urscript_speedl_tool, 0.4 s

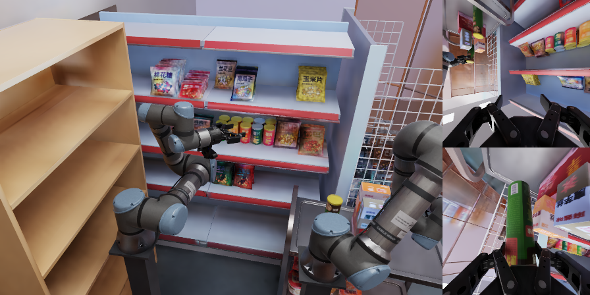R 825 928 1104, 6 39 92, -96 28 -5, 67. L 79 712 1249, 83 11 54, -54 0 84, 88. Camera 1272, 0 54 84, 100 0 0

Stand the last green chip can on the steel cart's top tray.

speedl(in_tool([0.196, -0.032, 0.065, -0.04, 0.08, 0.42]), a=5) # right
rq_move(175) # right
speedl(in_tool([0.000, 0.000, 0.000, 0.00, 0.00, 0.00]), a=5) # left
rq_move(1) # left
